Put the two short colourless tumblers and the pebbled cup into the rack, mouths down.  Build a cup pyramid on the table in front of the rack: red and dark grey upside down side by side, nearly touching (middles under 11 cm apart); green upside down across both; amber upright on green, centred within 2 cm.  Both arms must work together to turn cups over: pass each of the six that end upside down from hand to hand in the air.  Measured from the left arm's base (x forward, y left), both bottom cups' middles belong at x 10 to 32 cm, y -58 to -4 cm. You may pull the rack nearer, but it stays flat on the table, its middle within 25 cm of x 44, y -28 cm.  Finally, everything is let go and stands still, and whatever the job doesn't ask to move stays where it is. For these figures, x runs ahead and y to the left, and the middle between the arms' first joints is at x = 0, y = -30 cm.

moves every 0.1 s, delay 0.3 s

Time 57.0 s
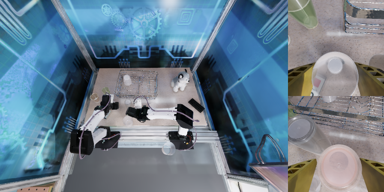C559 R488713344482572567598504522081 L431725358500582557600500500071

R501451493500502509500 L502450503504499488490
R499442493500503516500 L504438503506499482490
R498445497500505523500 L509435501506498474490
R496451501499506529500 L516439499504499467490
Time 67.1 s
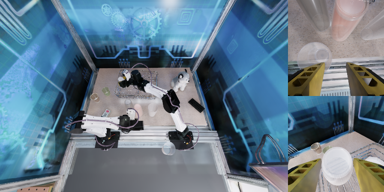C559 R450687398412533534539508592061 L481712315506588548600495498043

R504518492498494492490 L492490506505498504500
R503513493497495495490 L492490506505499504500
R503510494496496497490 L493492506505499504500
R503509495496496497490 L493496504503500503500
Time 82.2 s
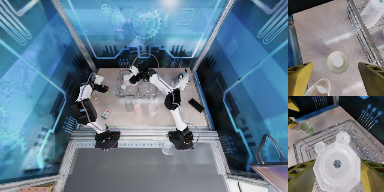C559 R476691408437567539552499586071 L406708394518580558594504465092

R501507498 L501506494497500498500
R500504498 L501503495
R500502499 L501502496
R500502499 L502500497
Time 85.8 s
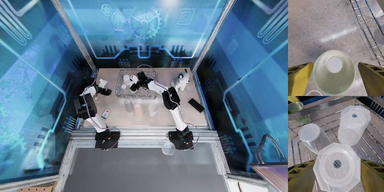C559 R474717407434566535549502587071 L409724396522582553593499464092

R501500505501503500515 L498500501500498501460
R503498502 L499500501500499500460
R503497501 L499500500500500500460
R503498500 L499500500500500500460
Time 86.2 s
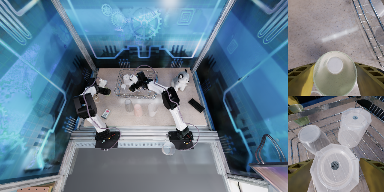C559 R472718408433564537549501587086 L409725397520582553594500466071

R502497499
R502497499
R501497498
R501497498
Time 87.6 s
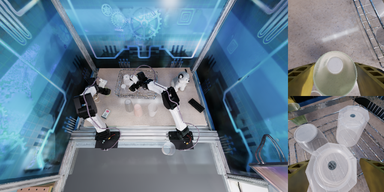C559 R473719408435566538551501586086 L408725397520582554594500466071

R511442489496504511500 L505432499501498490490
R508448485490506518500 L515423495500496482490
R505458480484507523500 L523419489500495475490
R500467478480508528500 L534423483499493467490
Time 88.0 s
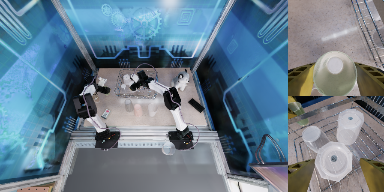C559 R477709407434565539554504584086 L408717399521583552594497467071

R496468480479510532500 L543429479497492462490
R492461482480511535506 L550435478497491458490
R491453483481511538506 L553435479497491456490
R490447485482512540500 L555437481498491455490
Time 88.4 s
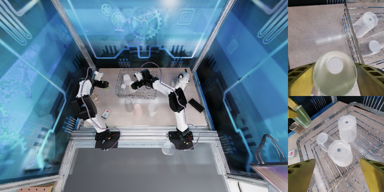C559 R481704400428560534560530574086 L414699399535577554593476474071

R491445486483512540500 L556441480498491454490
R492445486483512540500 L558452481499492453490
R492445485483512540500 L556458485500492454490
R492445484483512540500 L552462489502492455490
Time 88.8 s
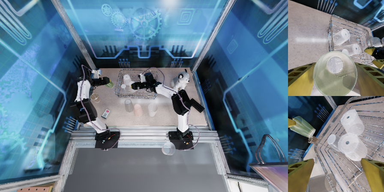C559 R481700393418546535558563552091 L426687395555562557580441488071

R493444483483512540500 L549462493504492456490
R492445483484512539500 L546462494507492457490
R495445484485513538500 L544459495508492458490
R498448489488513534500 L536455497510493464490
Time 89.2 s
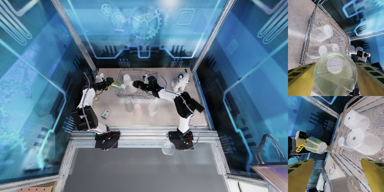C559 R482693388413528540540588525091 L441687389568540561548413503071

R500451492490512530500 L528451499512492469490
R500456496495510524500 L516450501514492477490
R501463498498508519500 L509455500513493483490
R501469499502505513500 L503462500512495490490
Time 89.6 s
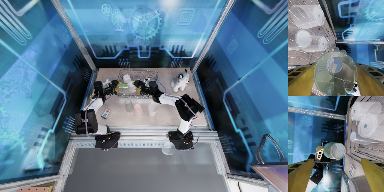C559 R480687382413513547516599502091 L455688387573518565514402511071

R501474500504503510500 L500469500510496494490
R500476499505502508500 L499476498508498497490
R499477498506501506500 L500480497507499498490
R499478498506501505500 L501482497507499499490
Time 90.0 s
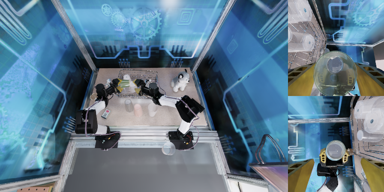C559 R480683382415507552505600495091 L457682388572506569501400507071

R499480498506500505500 L501482497507499499490
R499485498505500504500 L501484496506499500490
R500492499503500502500 L500487496505500500490
R499498500 L500491497504500500490
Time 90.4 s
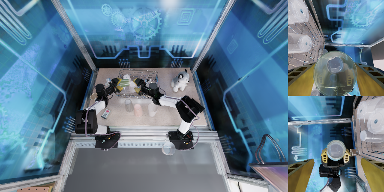C559 R480679382415503553501600497091 L457680388571503570500400505071

L500497499
hold
L500502500
hold
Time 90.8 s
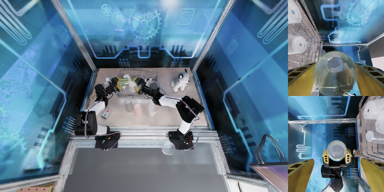C559 R480677382415499553499600500091 L457677387571499570500400499071

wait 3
R496500501
R491499502
R481498506501501500500
R472497511502501501500
R466504516
R465515519501502498500
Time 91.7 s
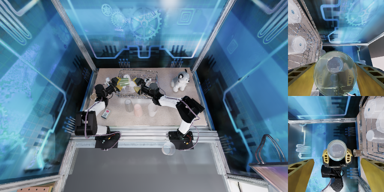C559 R479675381415498552498600501091 L457677387571500570500400500071

R471517518500502497500
R477514515501502497500
R485512512501502498500
R490513510500502497500
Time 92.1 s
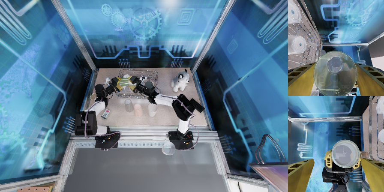C559 R468674384415494552496600504091 L457677387571500570500400500071

R492513508
R494513507
R494513507
R494513507
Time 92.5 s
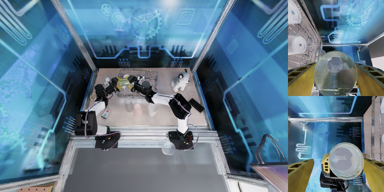C559 R466673385416494553496600505091 L457677387571499571500400499071

R494513507
R495513505
R497511503
R499507501
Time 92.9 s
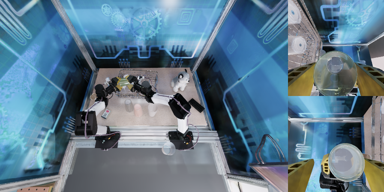C559 R465674386416494554496600506091 L457677387571499571500400499071

R499503501
hold
hold
hold
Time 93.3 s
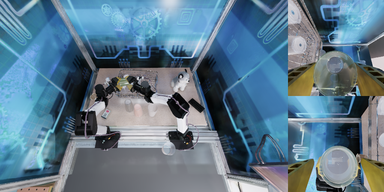C559 R465676387416496554498600505091 L457677387571499571500400499071

hold
hold
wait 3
R501500500500500501460
R501500500500499501460
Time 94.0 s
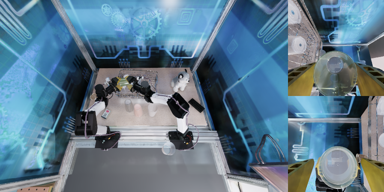C559 R464676387416496554498600505091 L457677387571499571500400499071

R501500499500499501460
R501499499500500501460
R500499499500500501460
R501499500500500501460
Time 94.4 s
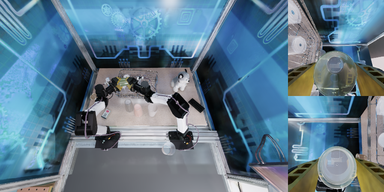C559 R464677387416496554499600504063 L457677387571499571500400499071

L500501500499500500522
L500501500499500500522
L500501501499500500520
hold
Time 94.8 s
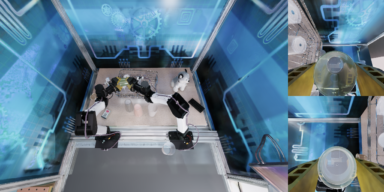C559 R464677387416496554499600504063 L457677387571499571500400500072

hold
hold
hold
R502499499 L495498498
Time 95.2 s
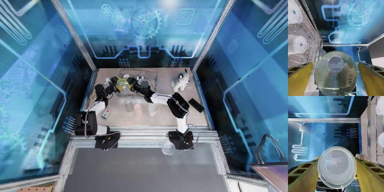C559 R464677387416496554498600504063 L457677387571500571500400501092

R503500500 L489499496
R506500498500500498490 L478500490501500502500
R508498495501500496490 L468502486501501504500
R511494485502499490490 L458506481502502511500
R515488478504500484490 L456509477503504517500
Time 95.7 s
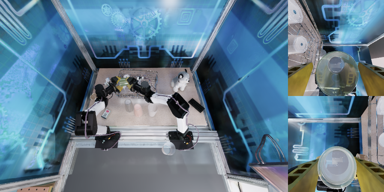C559 R465677387416496554498600504063 L455678387571501571500400501092

R517478465506499476490 L456516478503507525500
R519471456509500470490 L459519481503509532500
R517475447509500463490 L460521483504511537500
R518485445508501457490 L461529482503512539500
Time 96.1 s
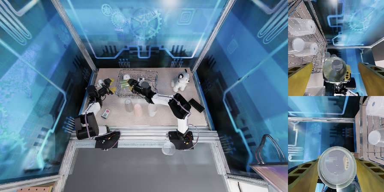C559 R468679383416506554510599504063 L438682384567510574512401503092

R520495449507502454490 L461540480500512540500
R526500452508503452490 L459546479498511541500
R532509452508504451490 L456543479499510543500
R536515452508504450490 L454539480499510543500
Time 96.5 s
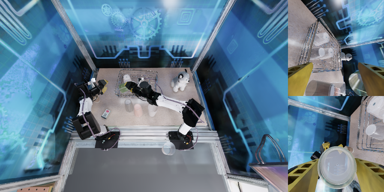C559 R468669366419527552539591513063 L423686383563531571547412497092

R539521452509504450490 L454536482500510543500
R542523454509504451490 L452534485500509543500
R542528457510505451490 L450532487500508543500
R541535460510505449490 L448530489501508542500
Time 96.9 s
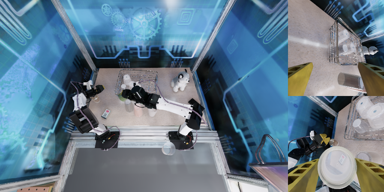C559 R470672349435553554571568519063 L408697379549555568578438493092

R541534466509505452490 L451527491501507538500
R542528471509506457490 L454525493501506535500
R542516483509506466490 L465522495501505527500
R539506490508506473490 L472518496501504521500
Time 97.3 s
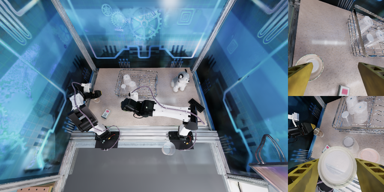C559 R473680332458570558591534525063 L394706375528570566596474487092

R534499499507505480490 L481511498501502513500
R529495504506504486490 L487507499500501508500
R525494505506503489490 L492505500500501504500
R522493505506503490490 L495505499
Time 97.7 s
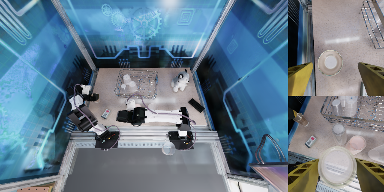C559 R477686325476576561596512524062 L386711374514574566599496483092

R521493505505502491490 L496504499
R520493504505502491490 L496504499
R518494503504501492490 L497504499
R516496502503501493490 L498503499
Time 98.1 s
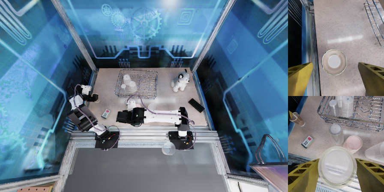C559 R479686326478575562597509523062 L385711374512575566598499482092

R513499501502501494490 L500502499
R510500500500500495490
R506499500
R503499499
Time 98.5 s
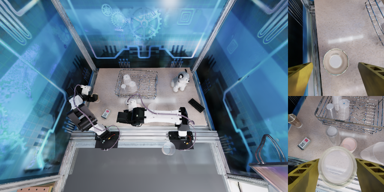C559 R482684326483574565598504522062 L384712374512575566598500482092

R501500500
hold
hold
hold
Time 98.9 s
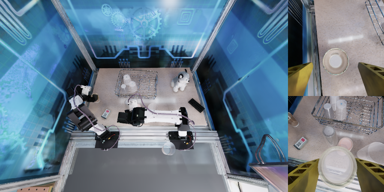C559 R483684326485574565598501521062 L384712374512575565598500482092

R498502505 L501501500
R497502511 L501502501
R493504524500499501490 L501505501
R490506537500500502490 L500507502
R486509546500499503490 L501509503
R482512547500498503490 L501510504
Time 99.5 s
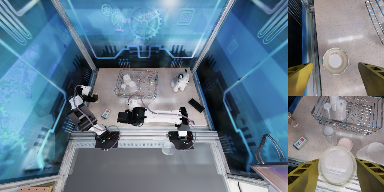C559 R484684328486574566598500521062 L384713374512575565598500482092

R479518538500496502490 L501514508
R478522530499495502490 L502517512
R480523517499495502490 L502519515
R484524509498495502490 L502518516
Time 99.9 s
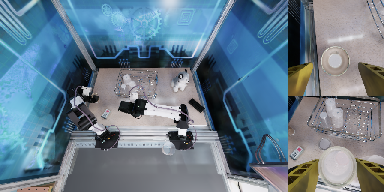C559 R483684344487572568598501518062 L384716374512575565598499482092

R487523504498496501490 L502512515
R488521502498497502490 L500508512
R489517503498498502490 L500503510
R491516502498498502490 L501502508
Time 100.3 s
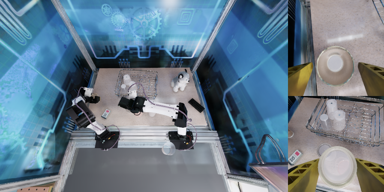C559 R481688348485572568598501520062 L385723377513575565598499481092

R491514502498498502490 L502501506
R492514502 L502501504
R492512502 L503501503
R493512502 L503501503
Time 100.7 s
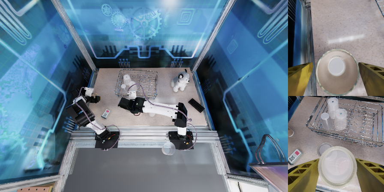C559 R480689348485572568598501521062 L384724378512574566598500482092

R494511502 L502501502
R495508501
R496504500499500500527 L500500500500499500460
R498501500500500500527 L500499500500499500460
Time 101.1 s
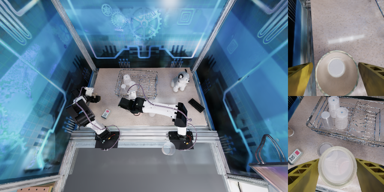C559 R479691348483573567598502522062 L385724379512574566598500482092

R500500500500500500523 L500499500500500500460
L500499500500500500460
L501499500500500500460
L501499500500501500460
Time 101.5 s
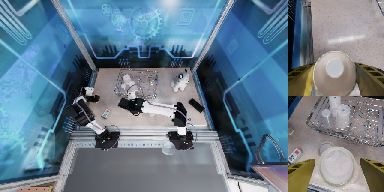C559 R478693349483573566597503522088 L385725379511575566599500483072

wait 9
R501494498 L501496500
R502489496 L501492500
R505477493 L505483497
R507467491 L510474495500502500490
R520461489 L522460490501505501490
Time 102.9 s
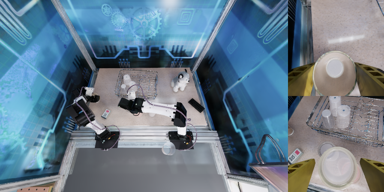C559 R478693349483573566597502522088 L385725379512575565599499483072

R534461488 L530448486503508502490
R555466487500501500505 L543441480504512503490
R570470489500501501505 L554441474504514502490
R583483492 L564445468502516500490
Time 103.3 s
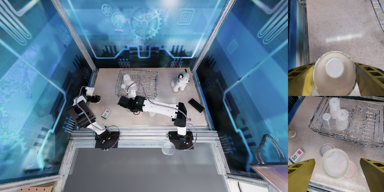C559 R481685348484573566597501522088 L390719376515576563598497480072

R587492496 L569448464501517499490
R584498498 L569450462500517498490
R577498498 L569450461500516498490
R561497498501497501500 L568450461500516498490
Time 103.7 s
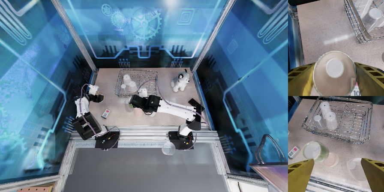C559 R506678345484573566598503520092 L408702368522575562594501465072

R547497498501496501500 L566451460499514498490
R527499498501495500500 L563453459498512498490
R515501498501495500500 L559454459497510498490
R504501498500496500500 L556455461497508498490
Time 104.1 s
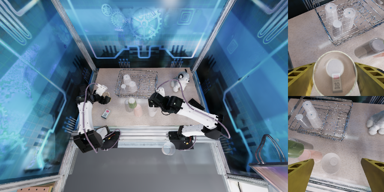C559 R531678345486573567598503518092 L432686358536574557583503444072

R499500499501497501500 L552455463498506499490
R497498500501498502500 L543461469498503499490
R498498500501499503500 L533465476499499499490
R498498500501499503500 L519476488498495500490
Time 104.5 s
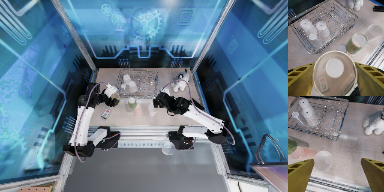C559 R535678344485574566598501521092 L456672345549574546568501426072

R498497500501499503500 L511481496499493500490
R498497501501500503500 L502490503500492500490
R498497501 L497492505501492500490
R499498501 L495493507502493499490
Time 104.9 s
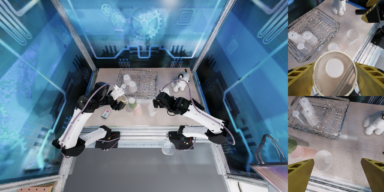C559 R535679344485574566598501522092 L467663335553574541561500421072

L496491505503494498490
L497490505504495498490
L497489505504495498490
L498490505504497498490
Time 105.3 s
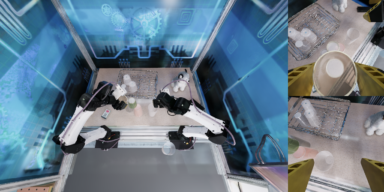C559 R534678344483573566598503522092 L468664336550577540563498423072

L499491503504498498490
L500495502503499498490
L500495502
L501496502
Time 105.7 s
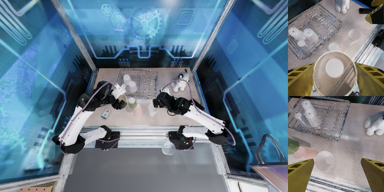C559 R534678345483573566598503522092 L467663337549576542566499425072

L502497502
L502499502
L501500502
hold
